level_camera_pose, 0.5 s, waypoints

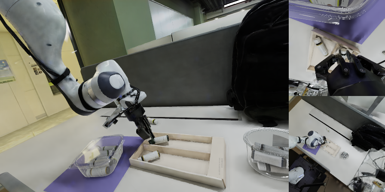R -40 311 504, 30 95 -4, 9 1 100, 22. Camera 341, -6 24 97, 97 22 0
R490578376530595496509501600022

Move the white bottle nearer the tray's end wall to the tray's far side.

R489579376527596496512501599000
